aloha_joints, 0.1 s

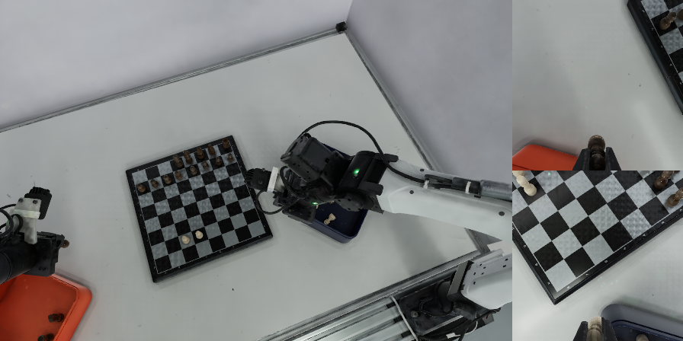R joints 37 97 65 -29 -10 -16, 306 -133 104, 26 42 -87, 83 -56 -2, 10. L joints -11 94 68 -38 6 14, 380 313 128, 40 -18 -90, -45 -89 -2, 11. Camera 127 -12 771, 36 -14 -92, -36 -93 0
[-0.185, 1.640, 1.189, -0.668, 0.110, 0.244, 0.12, 0.645, 1.700, 1.134, -0.514, -0.175, -0.273, 0.11]

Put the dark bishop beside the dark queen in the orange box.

[-0.091, 1.509, 1.045, -0.685, 0.165, 0.335, 0.00, 0.718, 1.772, 1.249, -0.500, -0.115, -0.178, 0.00]
